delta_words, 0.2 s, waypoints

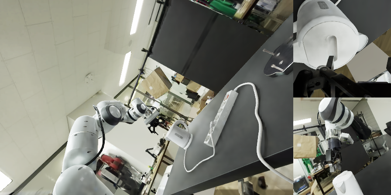R 103 88 1208, -27 92 28, -94 -31 12, 88. Camera 315, 23 -13 96, 50 86 0

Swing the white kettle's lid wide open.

R left 2 near 1 tipaway 0 open 1
